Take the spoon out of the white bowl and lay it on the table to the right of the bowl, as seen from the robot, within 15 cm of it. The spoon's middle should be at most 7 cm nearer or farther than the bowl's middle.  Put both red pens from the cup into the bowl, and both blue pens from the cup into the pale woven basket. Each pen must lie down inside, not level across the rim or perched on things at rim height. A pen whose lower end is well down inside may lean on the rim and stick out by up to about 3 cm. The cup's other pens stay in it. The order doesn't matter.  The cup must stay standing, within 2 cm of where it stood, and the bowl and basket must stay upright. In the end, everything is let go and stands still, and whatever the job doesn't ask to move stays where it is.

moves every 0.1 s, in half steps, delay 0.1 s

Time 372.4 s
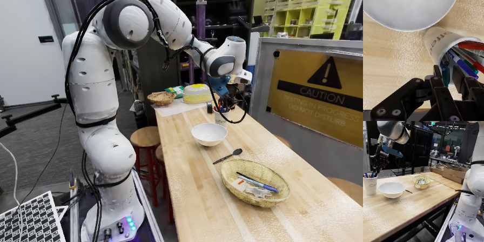C527 R552596467502595531459473587024e460495380

R508516512
R508514509
R508512509
R508512509
R508512509
R505512508
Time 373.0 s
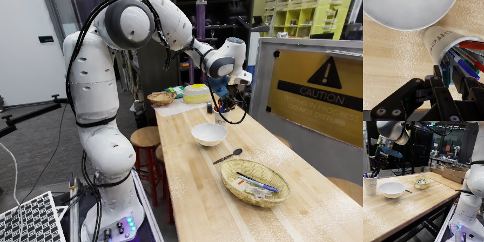C527 R553597467502595531459472587024e460495381

R503510505
R503504501
hold
R502498496
R501498497
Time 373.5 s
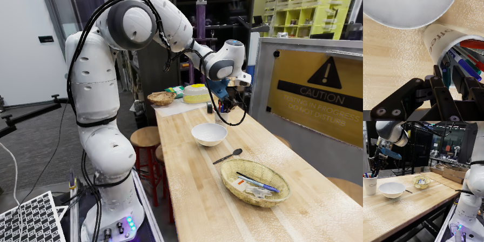C527 R553598468504595532459472587024e461495382

hold
hold
hold
R499498498500500500476
R499498498500500500476
